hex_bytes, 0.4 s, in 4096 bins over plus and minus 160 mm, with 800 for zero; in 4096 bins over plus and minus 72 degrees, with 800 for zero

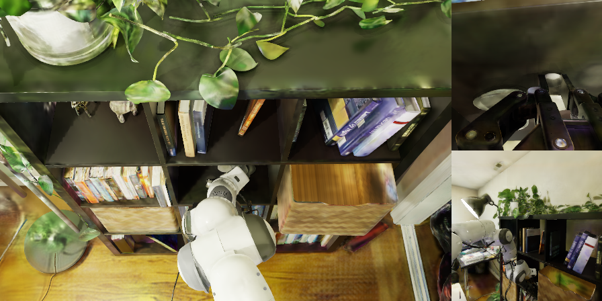R 5 1498 620, 5 87 50, -100 0 10, 20. Camera 1518, 0 89 45, 100 0 0

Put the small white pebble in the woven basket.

8836F037B7DB8197AAFF0
